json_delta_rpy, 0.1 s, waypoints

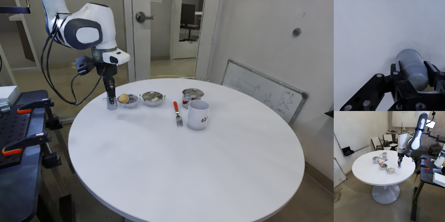R 421 107 76, 0 0 -100, 2 100 0, 39. Camera 328 -597 455, 38 76 -53, 91 -42 4

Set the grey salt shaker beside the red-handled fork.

{"arm": {"position": {"x": -5.2, "y": -0.6, "z": 2.1}, "rotation": {"roll": 0.1, "pitch": 0.0, "yaw": 0.0}, "grip": 0.00}}
